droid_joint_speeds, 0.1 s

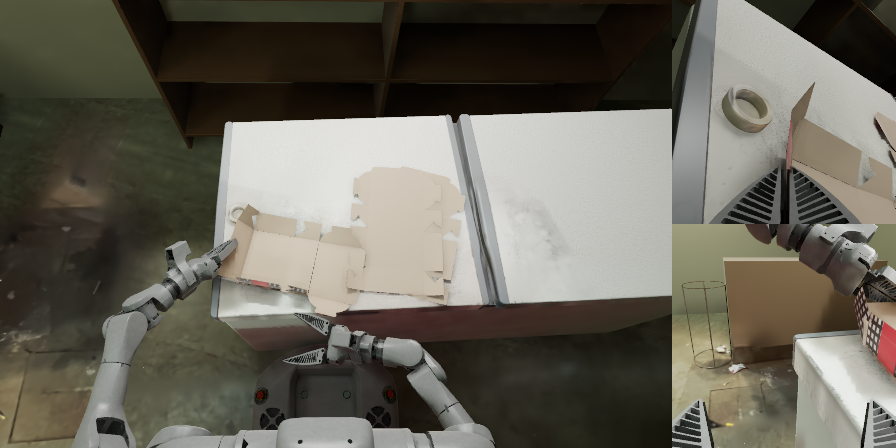R joints -76 -31 -20 -109 3 5 48, 270 93 39, 20 93 -31, 98 -20 1, 119. L joints 65 48 -5 -94 -74 35 -18, 552 278 54, 71 -52 -47, -16 -77 61, 3. Camera 68 -1 1304, 40 -3 -92, -2 -100 2

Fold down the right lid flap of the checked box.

[-0.11, -0.16, 0.22, 0.25, 0.19, 0.38, 0.15, 0.01, 0.00, 0.00, 0.00, 0.00, 0.00, 0.00, 0.00, 1.00]
